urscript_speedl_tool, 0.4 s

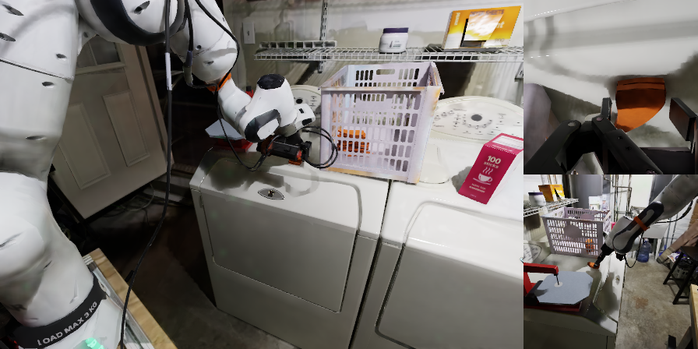R 105 428 810, 26 86 44, -85 -1 52, 59. Camera 449, -2 52 85, 100 4 0

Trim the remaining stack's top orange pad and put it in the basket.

speedl(in_tool([0.001, 0.000, 0.001, 0.00, 0.00, 0.00]), a=5)
rq_move(84)
